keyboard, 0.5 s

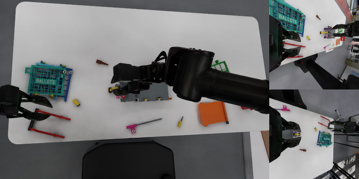R 50 732 131, -52 85 -4, -8 -1 100, 24. L -187 771 37, 69 71 -14, -6 -14 -99, 26. Camera 843, 17 97 16, 98 -18 0

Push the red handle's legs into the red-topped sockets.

L> a16 f11 s2 i6 e8 j7
